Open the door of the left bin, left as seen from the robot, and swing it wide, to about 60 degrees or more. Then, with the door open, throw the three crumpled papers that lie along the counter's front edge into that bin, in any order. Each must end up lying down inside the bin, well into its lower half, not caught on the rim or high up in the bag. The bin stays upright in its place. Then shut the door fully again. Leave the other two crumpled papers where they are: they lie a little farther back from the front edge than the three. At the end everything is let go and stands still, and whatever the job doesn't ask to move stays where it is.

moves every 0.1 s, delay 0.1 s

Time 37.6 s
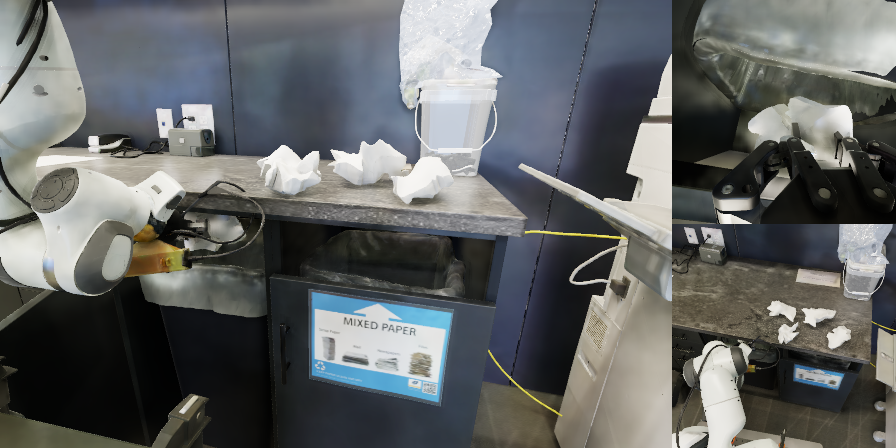C518 R422569433518550585402518510034e413459332

R504501499499501498533
R505501499499501498524
R504501499499501498515
R502501498499501499506
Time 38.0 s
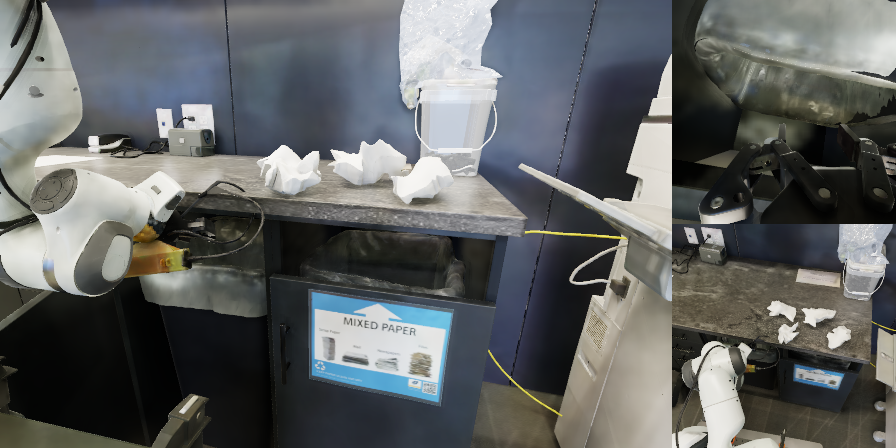C518 R423569433519550585402519511066e411459332

hold
hold
hold
hold
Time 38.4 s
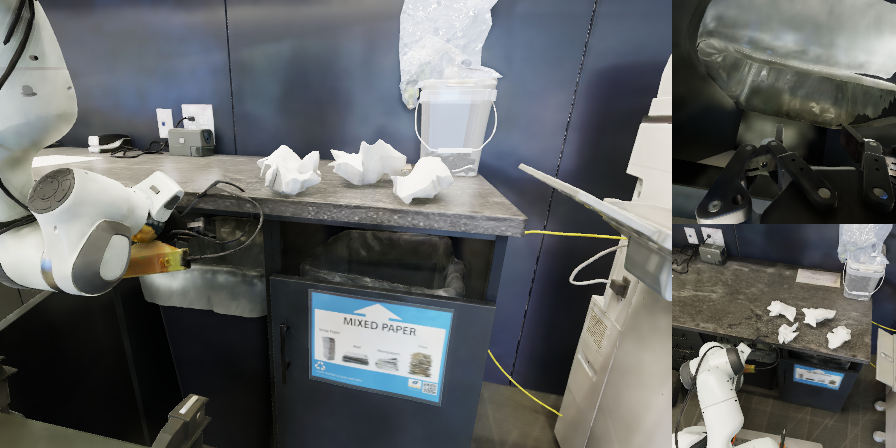C518 R423569433520550584403520511066e410459332

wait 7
R501505485495497503500
R502509470491494506500
R502510465489492507500
R508497459489493508500
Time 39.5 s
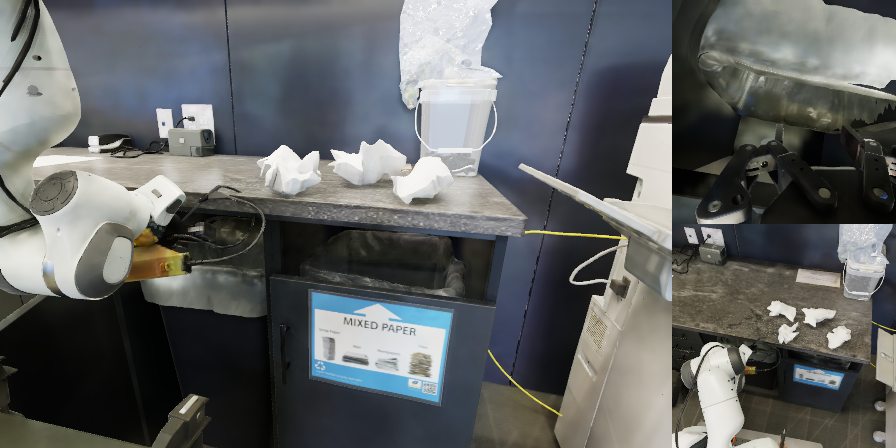C518 R424573428515555582402517507066e413457332

R511482456490494508500e531448496
R512471454491495509500e532442492
R519457451493497509522
R527446450495499509522
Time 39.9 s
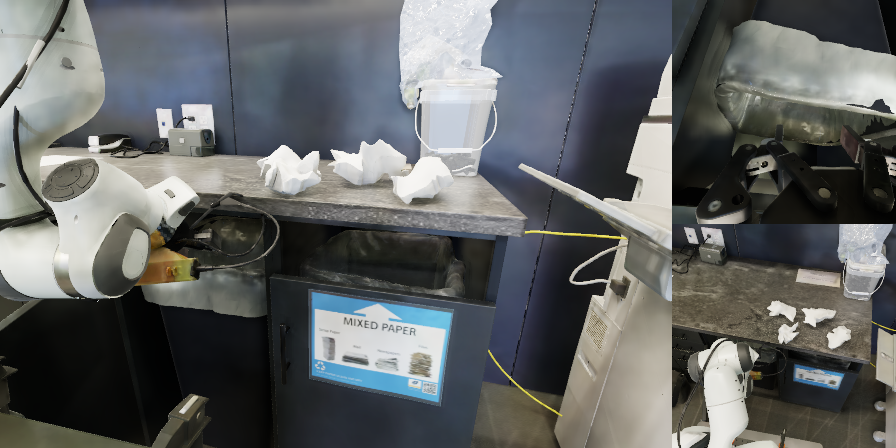C518 R430570416508563577400509503074e423445331

R535437454497502508519
R539431457499503507509
R539428462501504506500
R538427466502505505500
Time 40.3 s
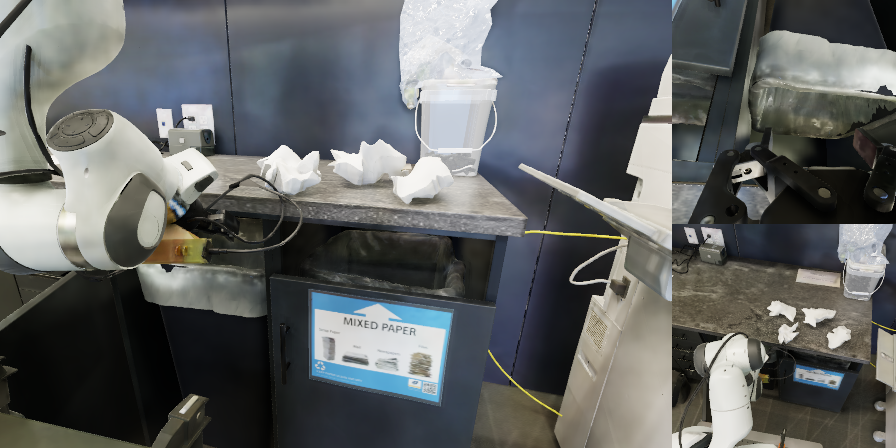C518 R442557407508565576400504507088e431431326

R538427469504506504500
R538427472505506503500
R538427473506506502500
R539428474507507501500
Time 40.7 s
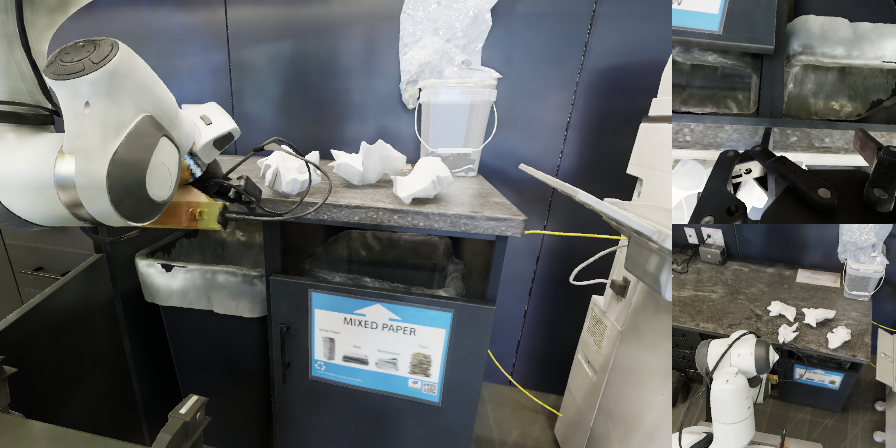C518 R457536399515561578402502518088e438414314

R539428475508507500500
R538429475508507500500
R525446481506504500500
R511464486504501500500
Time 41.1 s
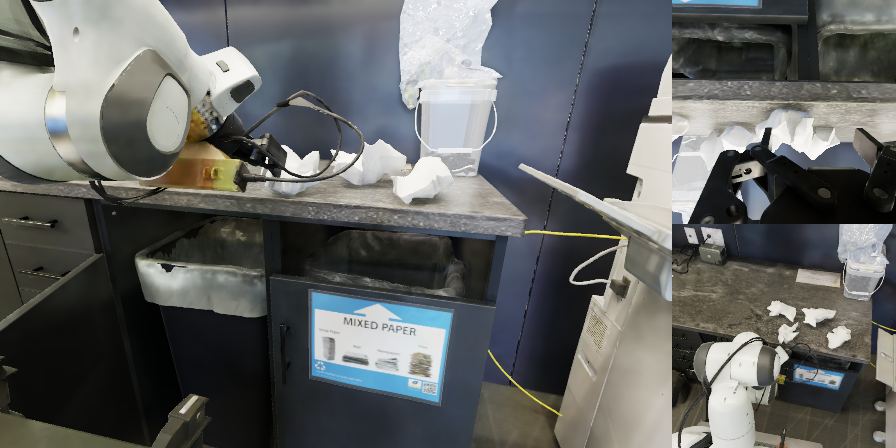C518 R469521394522556580404501526088e441406305

R500480492
R496490496
R496492498
R496492499
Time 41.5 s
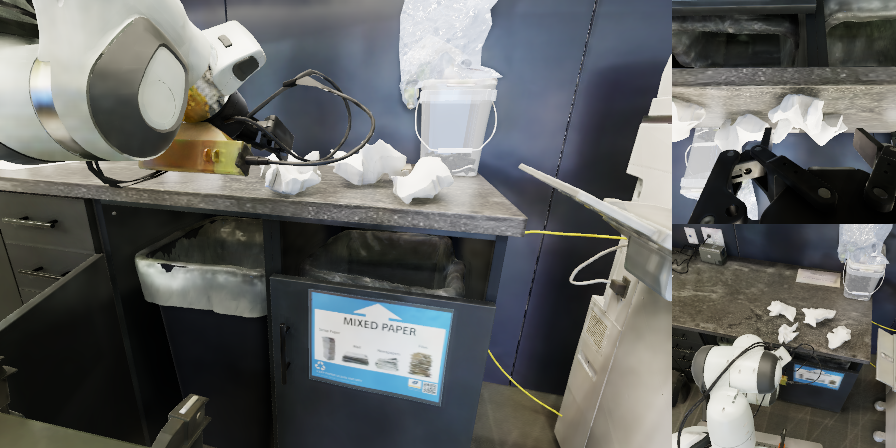C518 R469518392523555580404500527088e442402300

R497492499
R499493499
R500496499
hold
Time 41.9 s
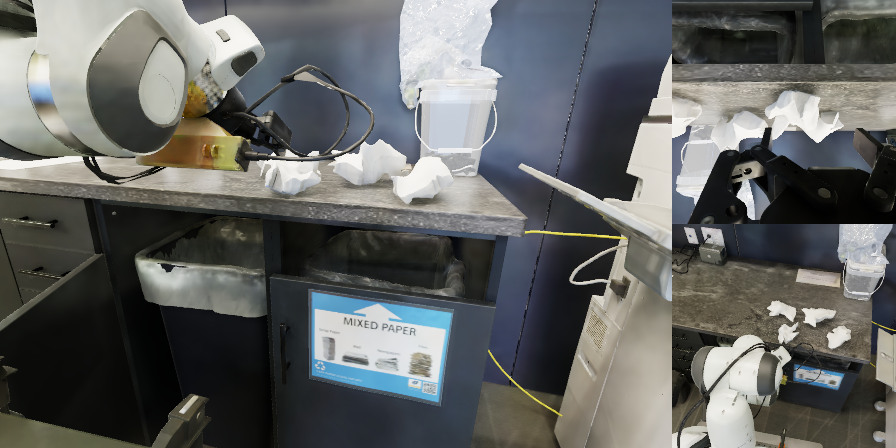C518 R469516392521554581403500525088e442402299

hold
hold
hold
hold
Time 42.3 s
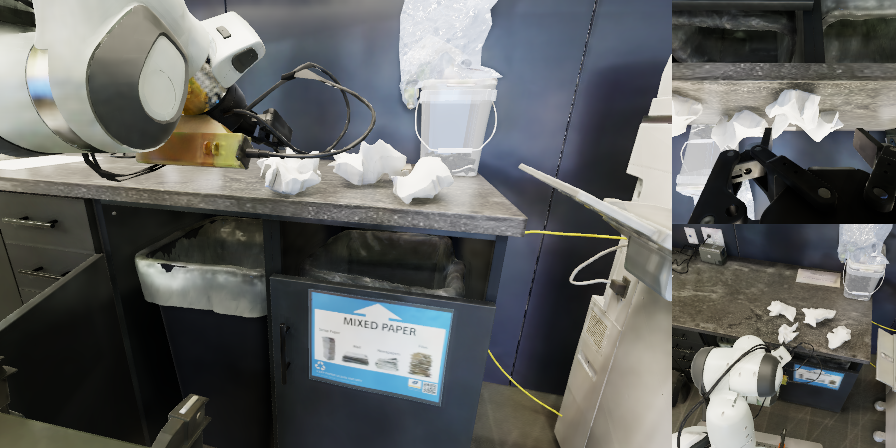C518 R469516392521555581403501525088e442401298

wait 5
R503509513500501501500
R506517526
R507518529
R509524538
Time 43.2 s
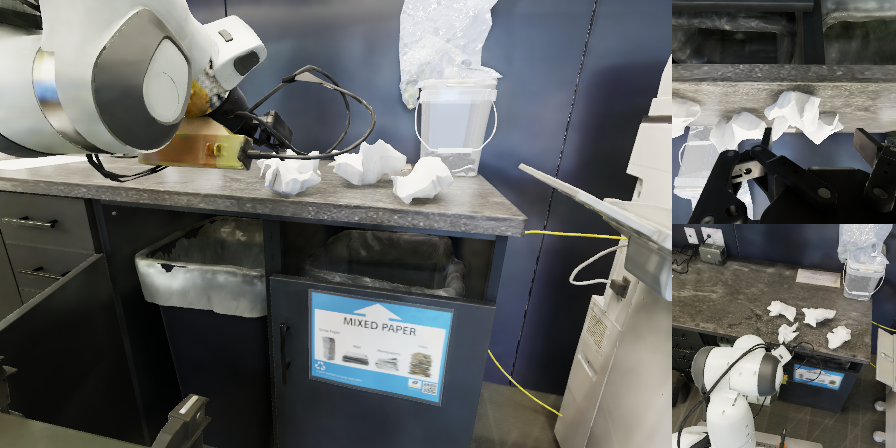C518 R469517395521556580403501525088e443403301

R509529543
R508529542
R507527539
R504520529502501502500
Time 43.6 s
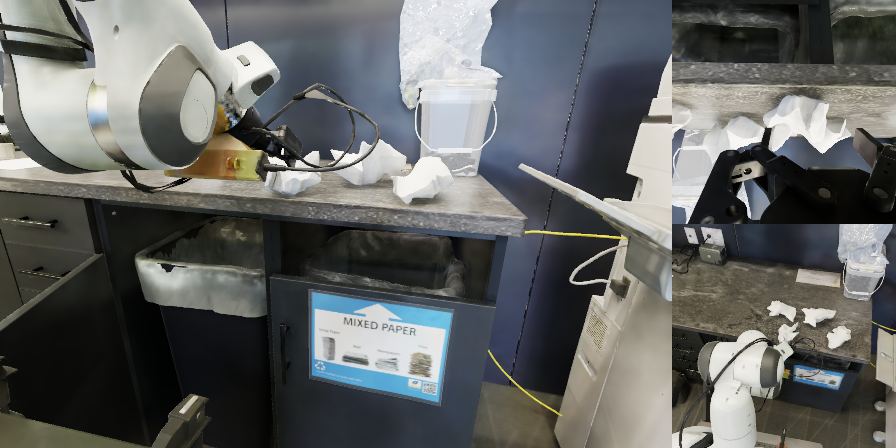C518 R472524404522556580403502525088e444408307

R502513520502501502500
R500508513502501502460
R499505509502501502460
R499504507502501502460
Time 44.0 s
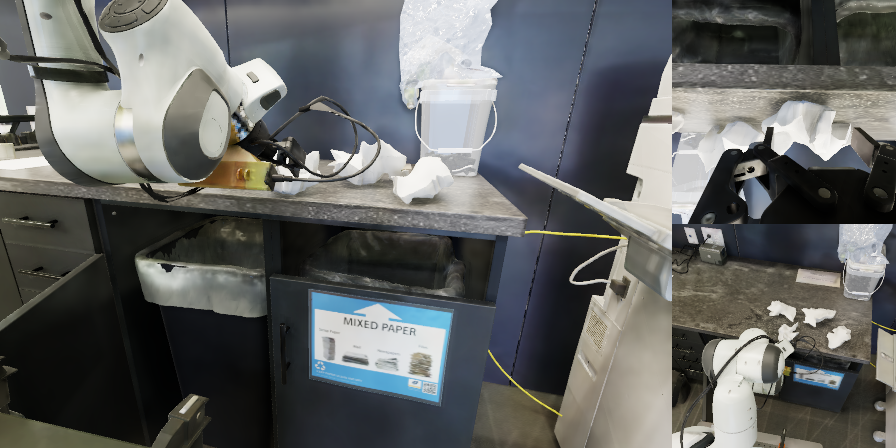C518 R473526407522556580403502525075e444412311

R499504506502501502460
R499504506502500502460
R499503504502500501460
R499501503501500500460
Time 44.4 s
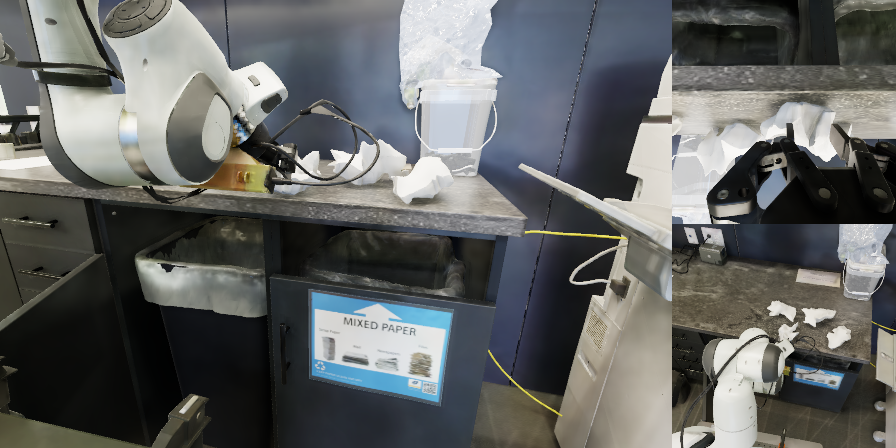C518 R473527408521556580403500526036e444412312

R500499501501500500465
R500498500501500500472
R500498499501500500475
R500498499501500500476
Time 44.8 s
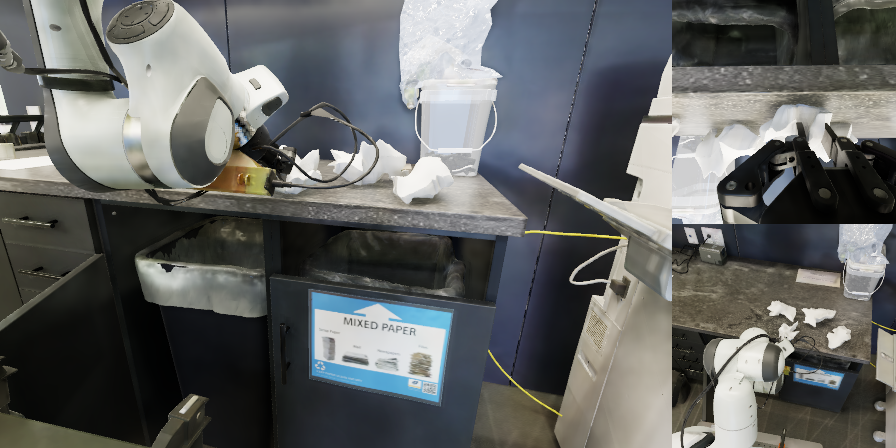C518 R473527409521555581403499526024e444413313

R500499499500500500476
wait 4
R499489497
R499479495
R496470483
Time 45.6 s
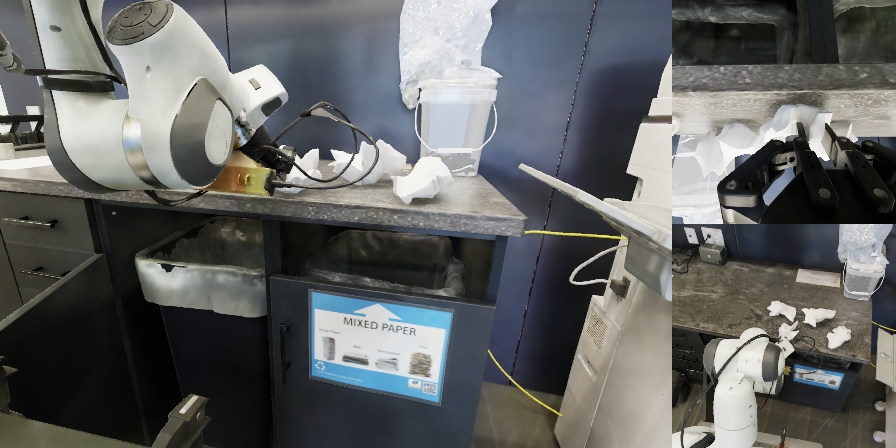C518 R473526409521554581403499526024e444412312

R494463469
R494471469
R494481473497499499490
R495490481496499499490
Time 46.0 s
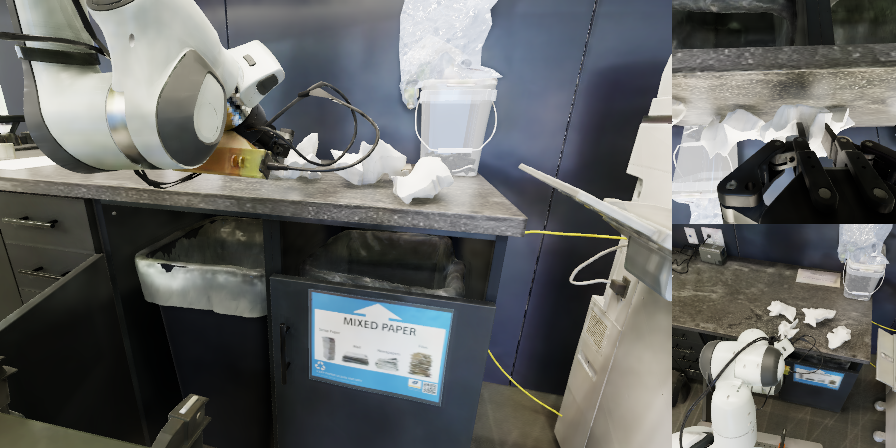C518 R472517404521552583404497527024e444407306

R497497487496499498490
R498499491496499498490
R498500493496499498490
R498498494497499499490
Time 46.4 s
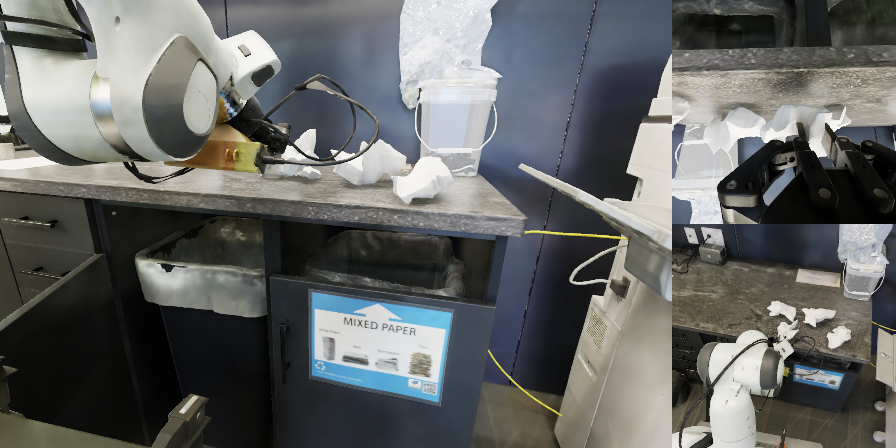C518 R471518403521553582403499526024e443405304

R499497495
R500497497
hold
hold
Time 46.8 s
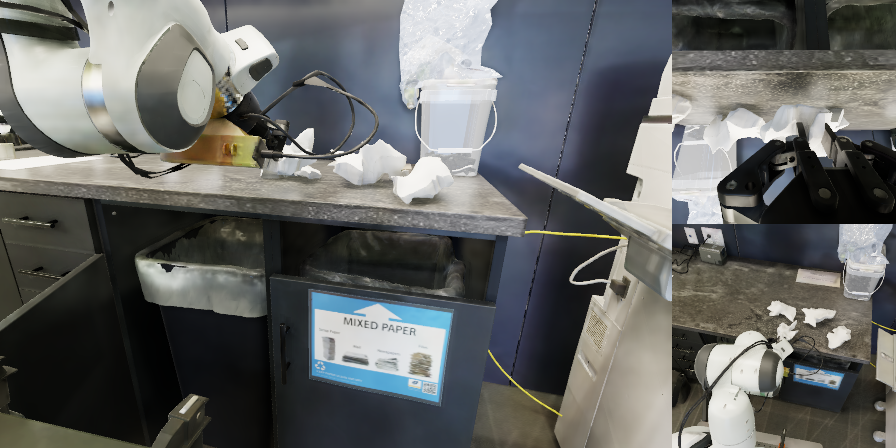C518 R471516401521555581403500525024e443404302

hold
R501502501
R501502501
R501502501
R500502502
R500502502
R500502502
R500502502
R500502502
R500502502
R500501502
R500500502
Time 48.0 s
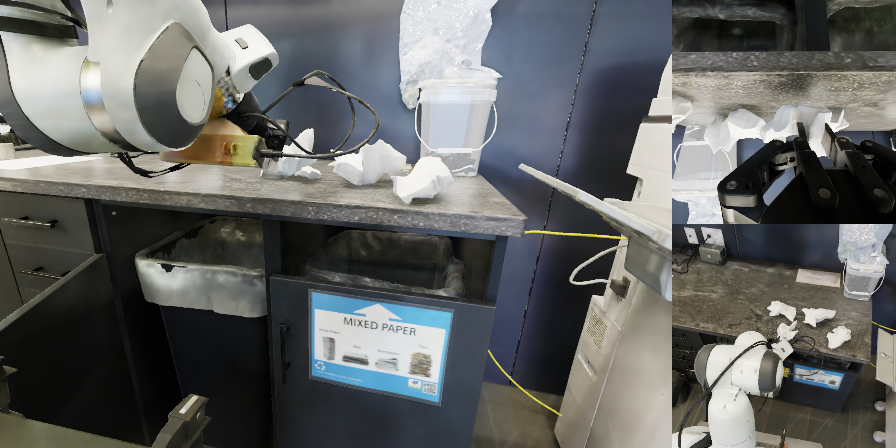C518 R471517401521555581403500525023e443404302

R500499502
R500499503
R500499503
R500499502
hold
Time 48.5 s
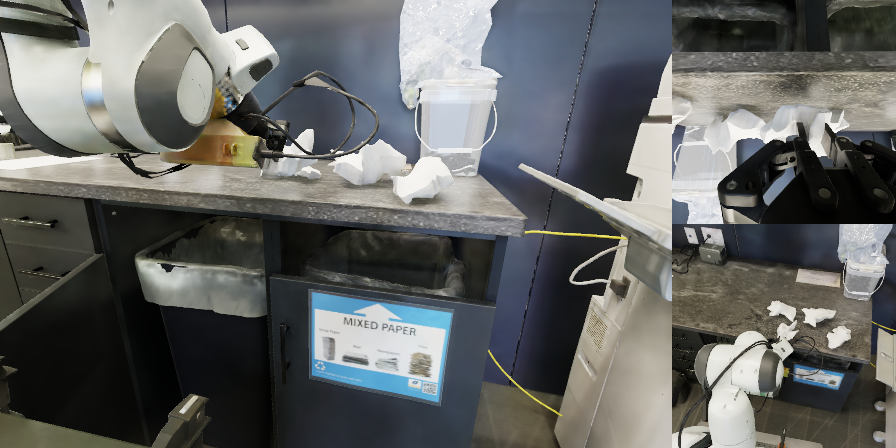C518 R471517402521555581403500525023e443404302

hold
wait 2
R485497498500498501490
R470495496499495502490
R457493493498492504490
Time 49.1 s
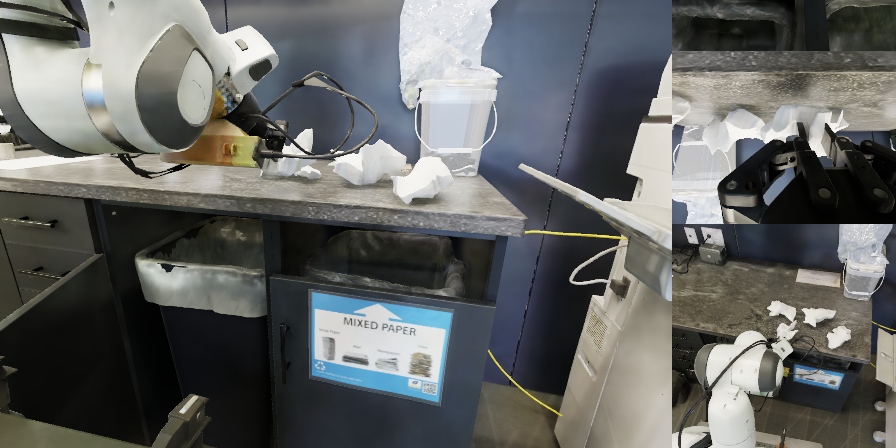C518 R469517402520555581403500524023e442404302

R465492491498494503490
R463491486497493504490
R461490482496493505490
R454490479495491505490
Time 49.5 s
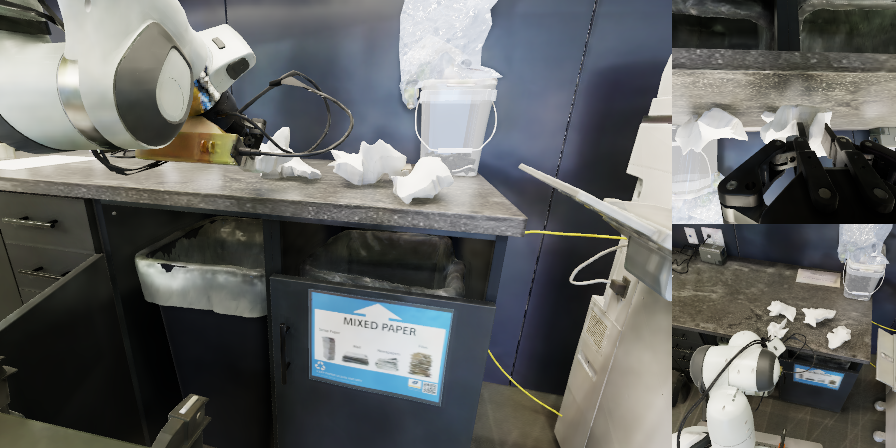C518 R457516403512555583401497517023e440403301

R464492480495493505490
R463493479494493505490
R461494477493492505490
R455495476493491505490
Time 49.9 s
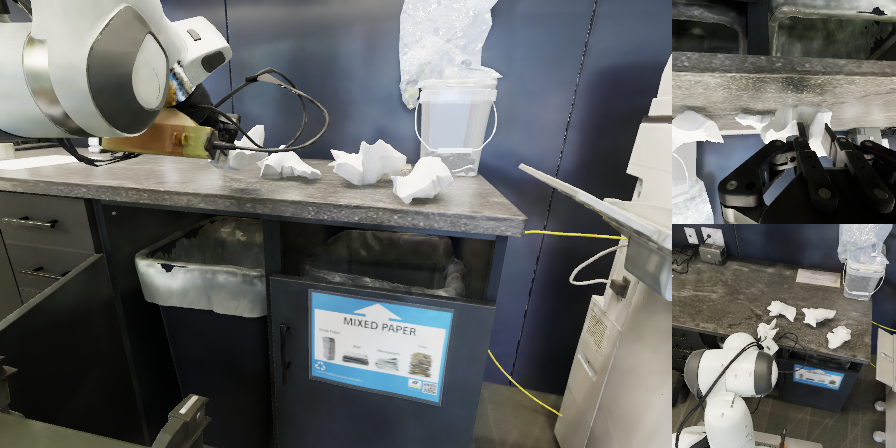C518 R446515401504557582401494509023e439400297

R465495478494493504490
R465498476494493503490
R463501475493493503490
R457503473492492504490
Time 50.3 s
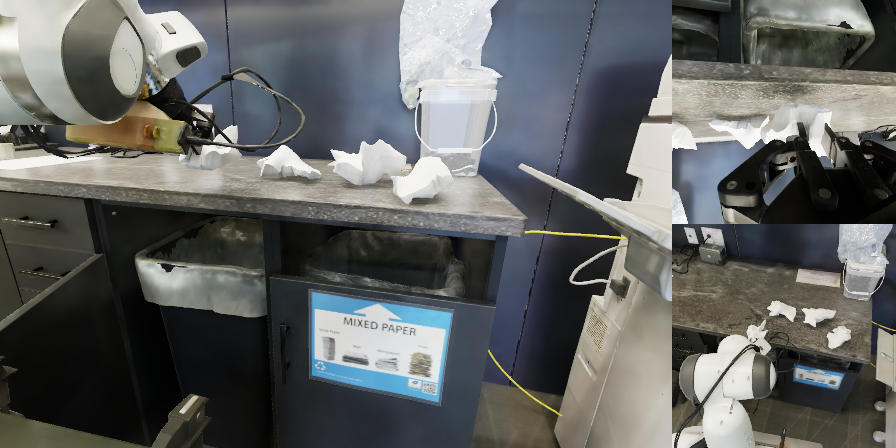C518 R434515398496560580400491501023e437398293

R466501477493494503490
R468506476493494503490
R468511474492494503490
R464517471491493504490
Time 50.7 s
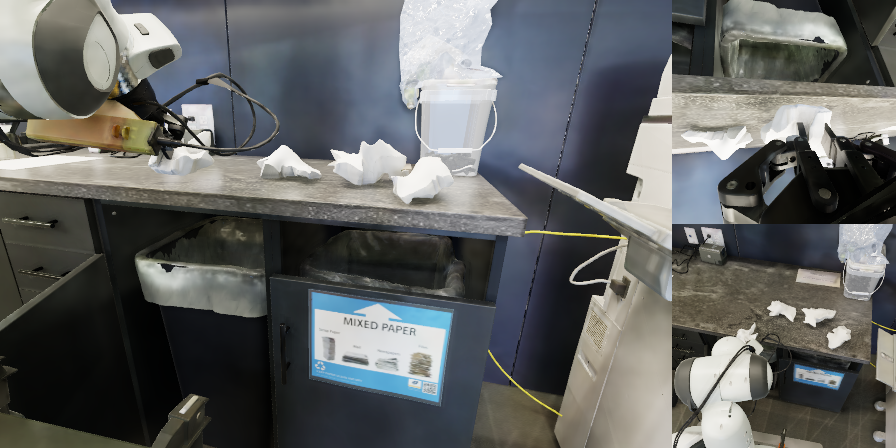C518 R423517394488563576401488495023e436397292

R473513476493494503490
R477520476493496502490
R481529475492497501490
R479538473492498502490
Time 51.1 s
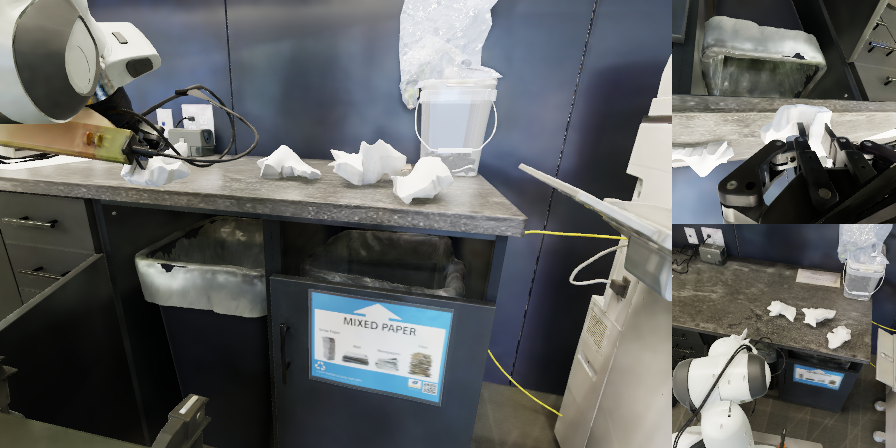C518 R415522389483567572402485490022e435398293

R484531479493499502490
R491534481495501502490
R497537483496503501490
R500543482496504501490
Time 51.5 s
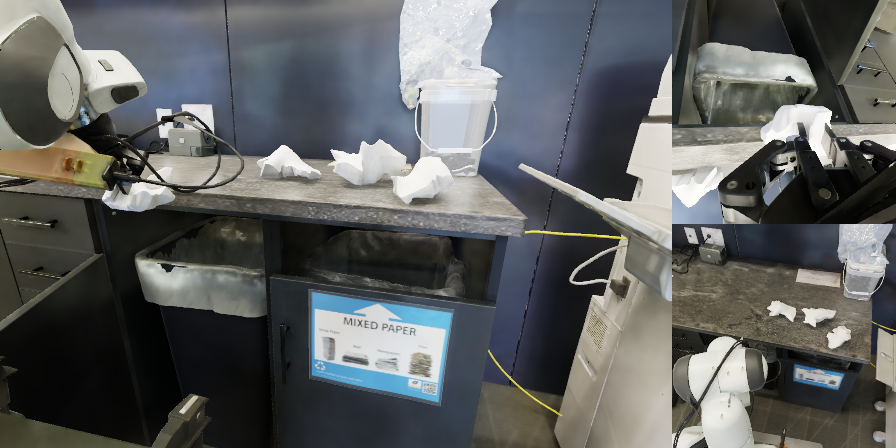C518 R411532383481571568402483490022e433402299

R499534485497503501490
R504536493498505500490
R509538501500507500490
R511543507500508500490
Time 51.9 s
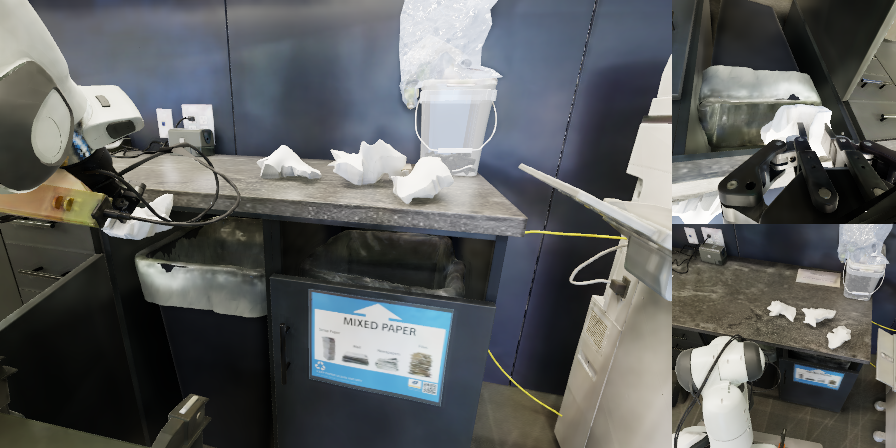C518 R412542380483573566402482495022e430409308

R508534507500506500490
R510532517501506500490
R514527526503507500490
R518527534504509499490
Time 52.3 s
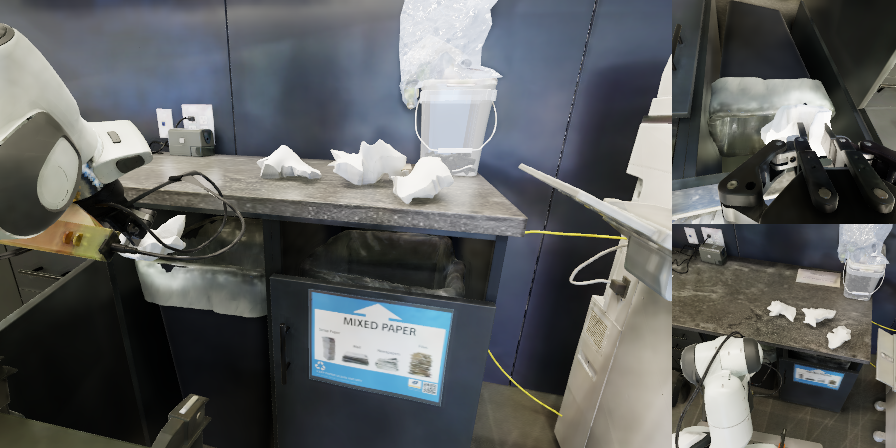C518 R415552383487573567402482501022e429418317

R515520527503507499490
R515518532504507499490
R515515536505507499490
R517513543506507499490
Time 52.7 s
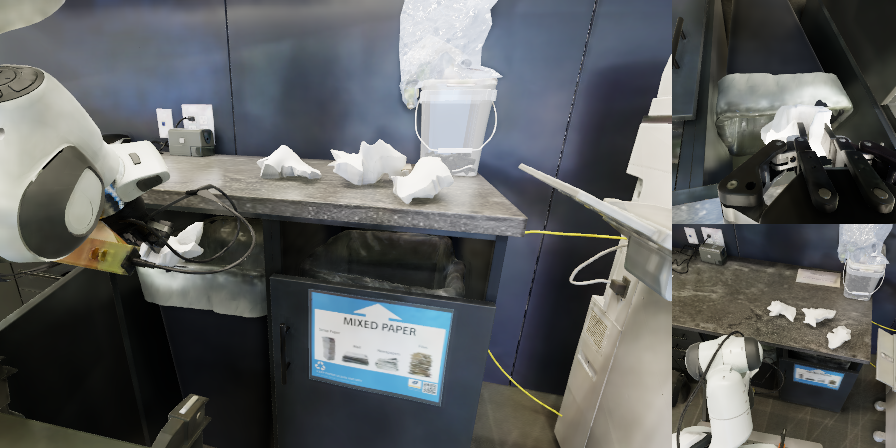C518 R420558393493571570402483507022e428426323

R516513547507507498490
R514514549507506498490
R511514547507505498490
R507516548507504498490
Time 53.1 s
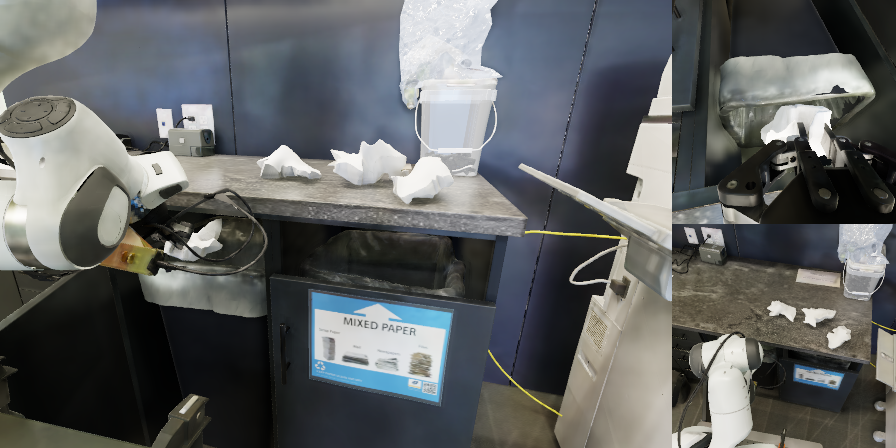C518 R424561406498566575402484512022e427434328

R505517549508504497490
R504517547508503497490
R502518547508502496490
R501517544508502496490
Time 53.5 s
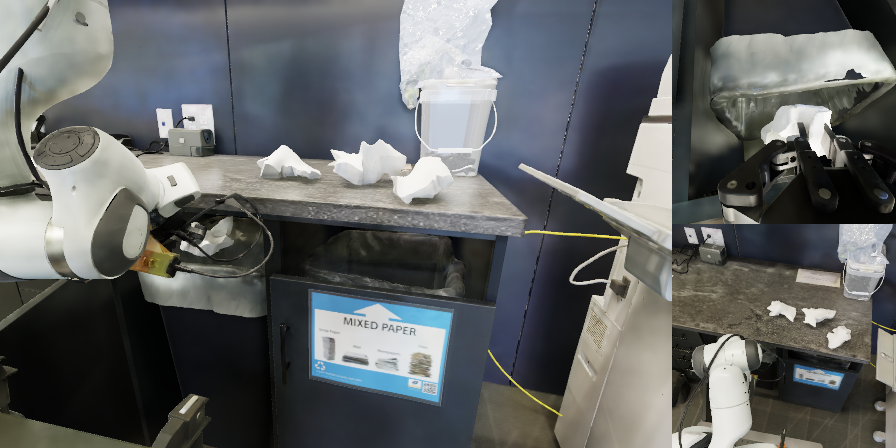C518 R424566419501560580402484513022e425444332

R502515541508502497490
R501512532506501497490
R502510527505501497490e487528504
R503508523505501497490e487524503
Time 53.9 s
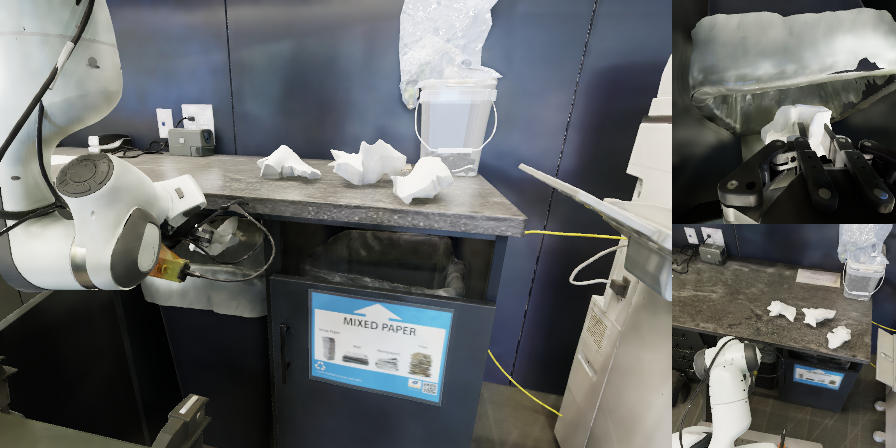C518 R424569428503556583402485513022e423453334

R502506520504501498490
R501506517504501499490
R502505515503502499490
R503504514503502500490
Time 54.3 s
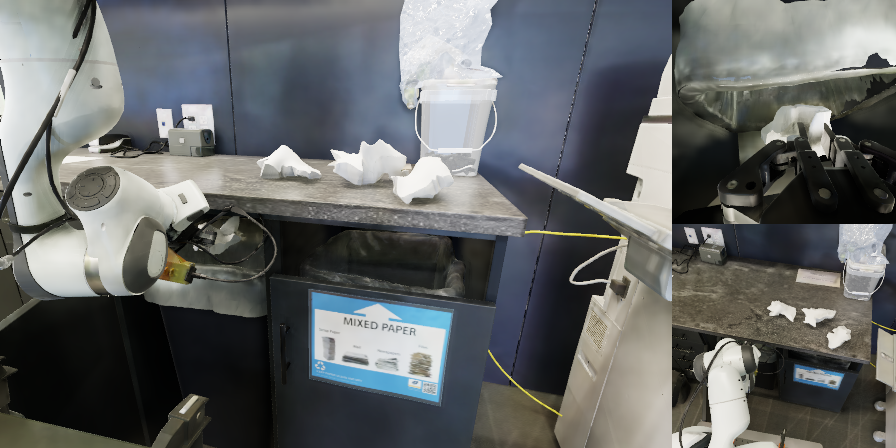C518 R424571432503553585402486512022e422457334

R503504513503502500490
R503504513502502500490
R503503510e490511499
R503502507e490508499
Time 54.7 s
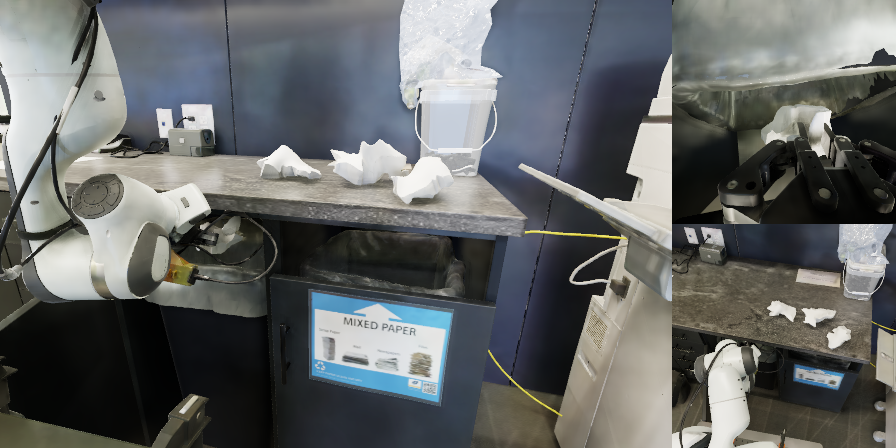C518 R424572435504551586402486512022e421460335

R503501505
R503501503500502500534
R504501502500502500534
R503502502499501500533
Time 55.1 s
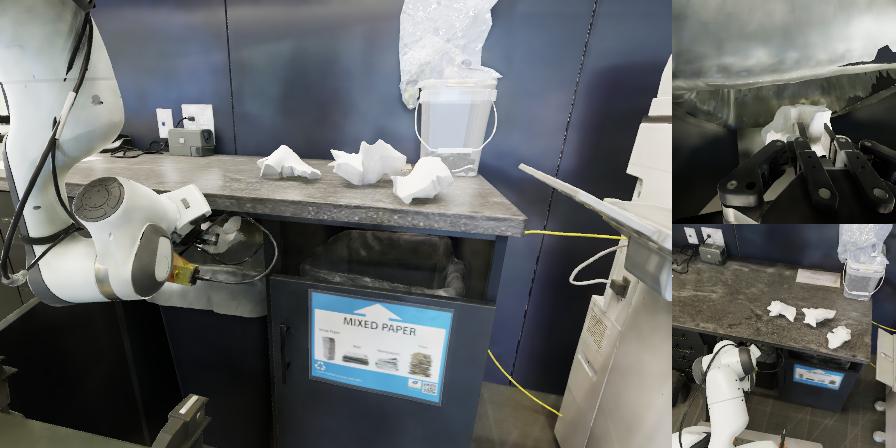C518 R424572436505550587402486513036e419462335

R502502501499501500524
R501502500499501500515
R501501500499500500506
hold
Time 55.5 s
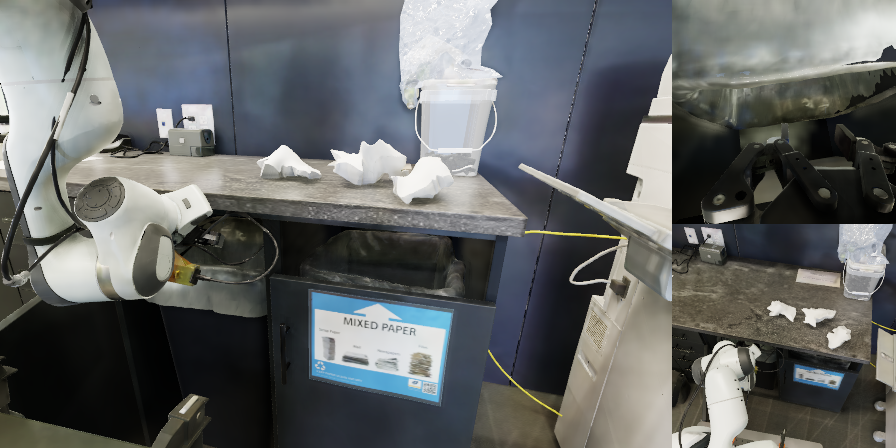C518 R424572436505550586402486514055e419462334

hold
hold
hold
hold
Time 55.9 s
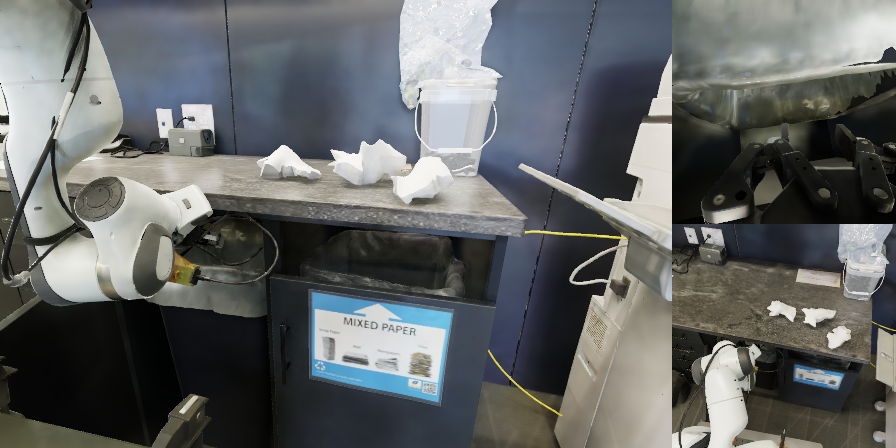C518 R425572436505551586402486514055e418462334

hold
hold
hold
hold
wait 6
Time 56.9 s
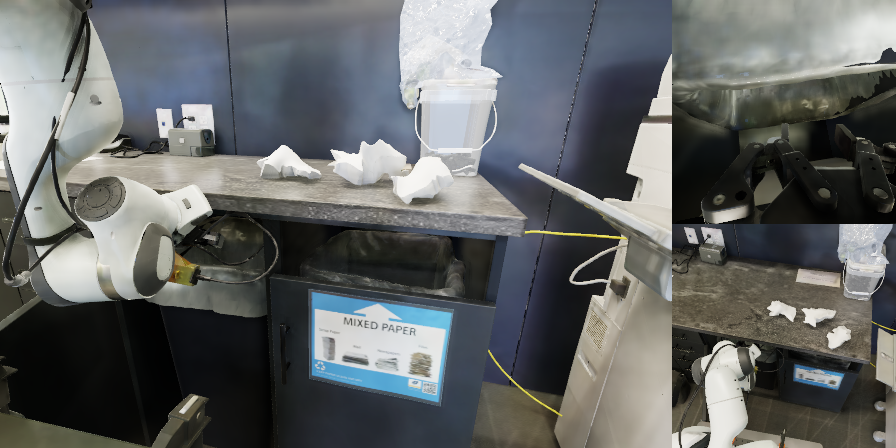C518 R424572436505551586402486513055e419461334

R501499484497498499500
R502499469493497499500
R504497455490495499500
R504494459491496499500
R508485456492497499500
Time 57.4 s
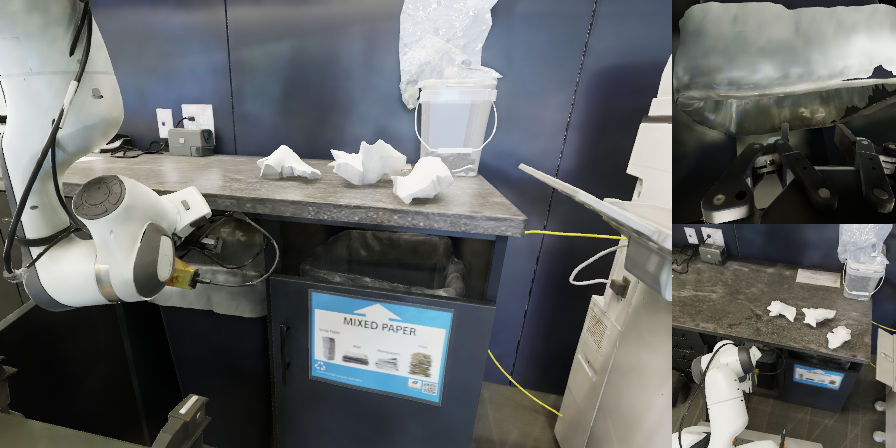C518 R424574427501557582401488510055e420456334

R511477455492497499500
R512473450492496499500
R511474458494497499500
R521465455494499499500
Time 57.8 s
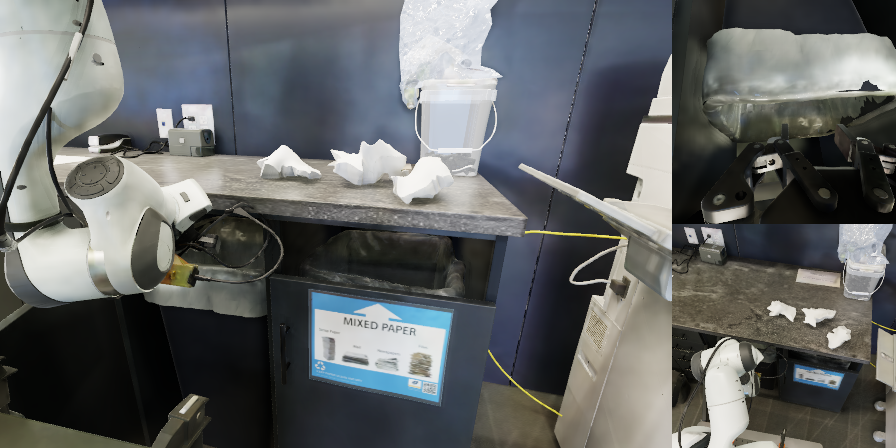C518 R427571418499562578401490507055e423447332

R529457452495500499500
R541449452496501499533
R550443453498502499533
R558442460500504499530
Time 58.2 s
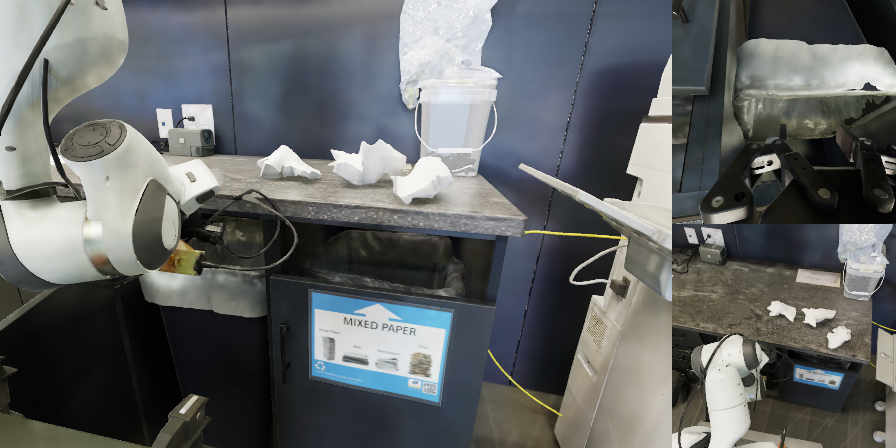C518 R438561407501566575401492508068e429434328

R561443465501505499520
R554451474502505499511
R547457481503505499500
R541463486503504499500
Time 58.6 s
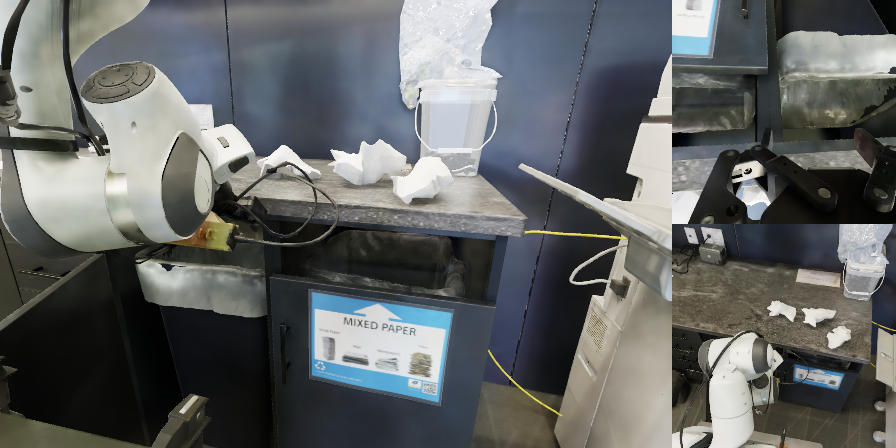C518 R457548400506566575401494514088e438423321

R527473491502503500500
R528476493502503499500
R532477495502504499500
R538476496502504499500
